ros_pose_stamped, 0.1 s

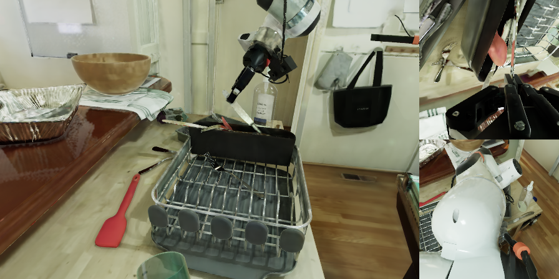R 620 -60 235, 28 62 -73, -47 75 46, 3. Camera 384 611 454, 37 -82 -45, -91 -42 3
pose: {position: {x: 0.6198, y: -0.0605, z: 0.2346}, orientation: {x: -0.188, y: 0.912, z: 0.296, w: 0.213}}
gripper: {position: 0.0031}

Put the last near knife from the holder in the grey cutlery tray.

pose: {position: {x: 0.6215, y: -0.0561, z: 0.2680}, orientation: {x: -0.158, y: 0.928, z: 0.265, w: 0.209}}
gripper: {position: 0.0003}
